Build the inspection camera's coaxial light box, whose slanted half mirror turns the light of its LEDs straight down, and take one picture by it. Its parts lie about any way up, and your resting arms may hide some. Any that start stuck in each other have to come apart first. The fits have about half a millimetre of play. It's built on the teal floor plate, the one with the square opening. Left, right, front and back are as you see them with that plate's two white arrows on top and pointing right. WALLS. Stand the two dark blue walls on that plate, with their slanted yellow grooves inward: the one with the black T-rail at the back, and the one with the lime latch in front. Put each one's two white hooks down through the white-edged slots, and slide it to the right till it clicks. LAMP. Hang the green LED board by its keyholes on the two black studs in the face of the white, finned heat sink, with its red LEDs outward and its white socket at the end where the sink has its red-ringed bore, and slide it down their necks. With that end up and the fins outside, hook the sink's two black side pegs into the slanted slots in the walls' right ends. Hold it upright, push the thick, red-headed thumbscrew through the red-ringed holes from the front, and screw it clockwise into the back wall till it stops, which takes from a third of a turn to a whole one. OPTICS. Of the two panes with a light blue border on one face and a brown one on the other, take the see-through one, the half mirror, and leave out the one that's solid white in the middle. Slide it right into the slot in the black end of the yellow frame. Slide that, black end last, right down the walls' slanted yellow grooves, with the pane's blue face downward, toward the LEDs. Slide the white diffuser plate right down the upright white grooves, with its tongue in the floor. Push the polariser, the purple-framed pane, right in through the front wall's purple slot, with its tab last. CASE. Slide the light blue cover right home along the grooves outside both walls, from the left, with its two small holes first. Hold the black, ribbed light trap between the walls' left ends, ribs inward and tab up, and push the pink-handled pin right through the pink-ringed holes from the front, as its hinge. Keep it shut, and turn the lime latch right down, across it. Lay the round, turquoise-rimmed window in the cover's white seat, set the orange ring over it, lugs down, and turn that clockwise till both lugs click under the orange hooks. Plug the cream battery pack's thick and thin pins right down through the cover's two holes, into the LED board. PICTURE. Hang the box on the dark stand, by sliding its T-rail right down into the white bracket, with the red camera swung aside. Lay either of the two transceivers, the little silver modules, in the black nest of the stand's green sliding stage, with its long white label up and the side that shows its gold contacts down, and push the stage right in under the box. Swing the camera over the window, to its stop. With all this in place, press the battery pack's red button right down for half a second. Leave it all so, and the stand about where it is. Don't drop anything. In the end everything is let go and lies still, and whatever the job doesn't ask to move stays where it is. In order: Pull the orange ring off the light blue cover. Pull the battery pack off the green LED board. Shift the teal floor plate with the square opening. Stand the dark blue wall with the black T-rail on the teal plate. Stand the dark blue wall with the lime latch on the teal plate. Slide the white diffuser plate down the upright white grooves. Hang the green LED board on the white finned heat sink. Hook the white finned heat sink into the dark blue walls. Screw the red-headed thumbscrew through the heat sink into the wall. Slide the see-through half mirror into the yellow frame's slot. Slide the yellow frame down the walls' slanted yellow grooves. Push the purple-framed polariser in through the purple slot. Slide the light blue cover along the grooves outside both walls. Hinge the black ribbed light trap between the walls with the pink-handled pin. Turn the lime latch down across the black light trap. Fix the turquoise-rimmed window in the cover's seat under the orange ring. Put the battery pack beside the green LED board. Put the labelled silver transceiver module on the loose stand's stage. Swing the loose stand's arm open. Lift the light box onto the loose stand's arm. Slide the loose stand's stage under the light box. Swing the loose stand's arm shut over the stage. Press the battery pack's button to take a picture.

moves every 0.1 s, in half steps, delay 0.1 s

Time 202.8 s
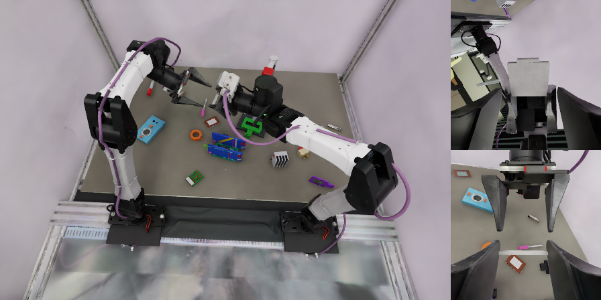C561 R492644378413514547538460583056 L486653385583554488540458581069

hold
hold
hold
R512528493490498492490 L504508496516506497500
R523554487477498485490 L508516492530512497500
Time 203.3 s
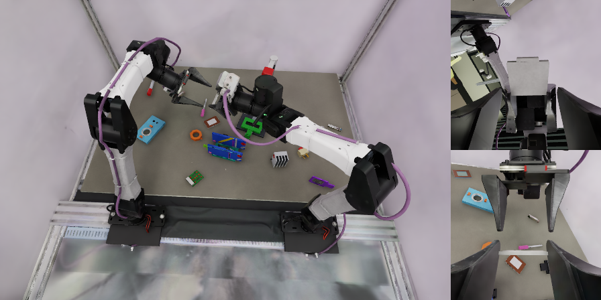C561 R492644378413514547538460583056 L486653385583554488540457581069

R535580480465496478490 L509522488542518494500
R543600474457496474490 L511514485554522493500
R549610472451496472490 L511502485564524491500
R551616470449496472490 L515492481572526491500
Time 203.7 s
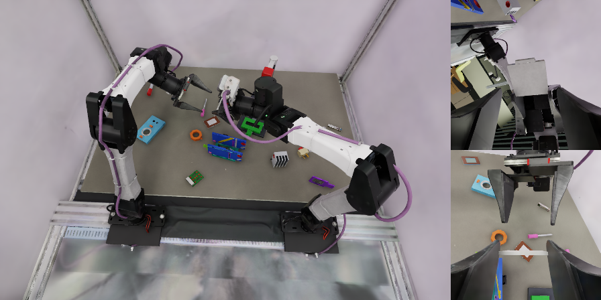C561 R496653375414528543534468588056 L486660385583554488544448573069

R550614466447494474490 L517492479574528491500
R548614464445494477490 L517494479574528491500
R542606464449494478490 L517500483572526491500
R536598466453494482490 L515504485572526493500
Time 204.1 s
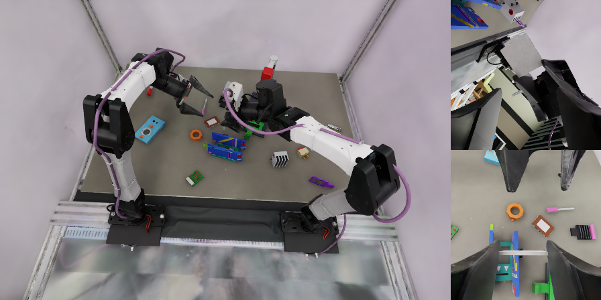C561 R502664372417543536532483593056 L488662382585553491549430551069

R529592469457494484490 L517504487572524493500
R527586473459496486490 L517502487574526493500
R523578477467496488490 L517502487574524493500
R519574481474498491490 L516502489576524492500
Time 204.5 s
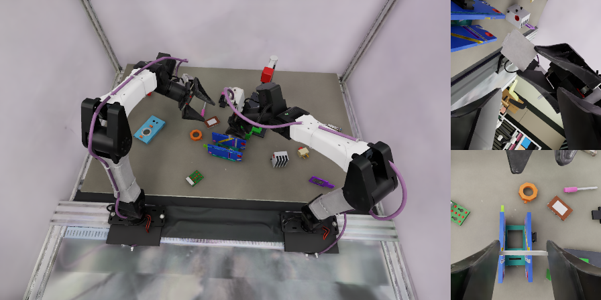C561 R505672370419552529530493595056 L489666379586551494551418527069

R515566483478498493490 L516504491576524492500
R511556487482498495490 L516506493576522492500
R506538494486498497490 L516506495576522492500
R506528498488498499490 L518508493576522492500
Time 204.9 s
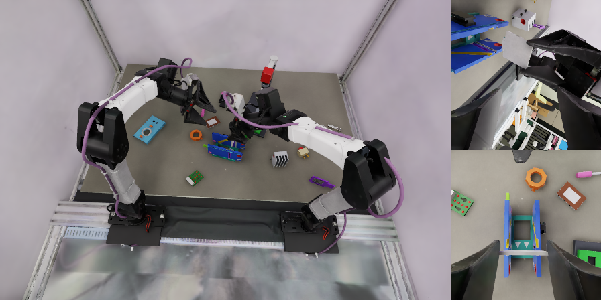C561 R507678368421556526530498595056 L490670376587549497549413501069

R504522500490498500490 L518506495578522492500
R504520500490498500490 L518506497580520492500
R504520500490498500490 L516506497580520492500
R504522498490498498490 L516506499580518492500
